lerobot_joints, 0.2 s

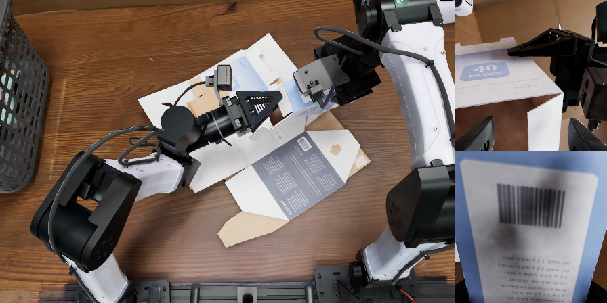R joints 0 102 100 -79 -15 -112, 362 -204 208, 16 25 -95, 91 34 24, 61. L joints -33 109 45 72 40 -81, 333 -95 217, 29 -95 11, -26 3 97, 51. Camera 9 -30 870, 33 4 -94, -7 -99 -7
{"right_j1.pos": 0.1, "right_j2.pos": 101.9, "right_j3.pos": 99.9, "right_j4.pos": -79.5, "right_j5.pos": -15.1, "right_j6.pos": -111.8, "right_grip.pos": 60, "left_j1.pos": -32.6, "left_j2.pos": 109.4, "left_j3.pos": 44.6, "left_j4.pos": 72.3, "left_j5.pos": 39.8, "left_j6.pos": -81.0, "left_grip.pos": 50}

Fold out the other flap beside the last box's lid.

{"right_j1.pos": 0.1, "right_j2.pos": 101.9, "right_j3.pos": 99.9, "right_j4.pos": -79.5, "right_j5.pos": -15.1, "right_j6.pos": -111.7, "right_grip.pos": 19, "left_j1.pos": -33.0, "left_j2.pos": 108.0, "left_j3.pos": 44.6, "left_j4.pos": 72.2, "left_j5.pos": 38.6, "left_j6.pos": -80.4, "left_grip.pos": 49}
